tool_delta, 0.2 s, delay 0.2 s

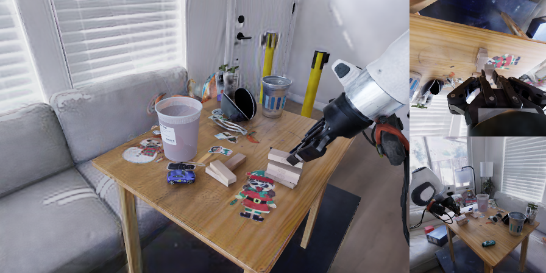R 199 345 487, -46 85 26, -48 1 -88, 24. Camera 434, 1 52 85, 100 -1 0

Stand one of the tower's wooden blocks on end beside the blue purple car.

R456547500479535455476
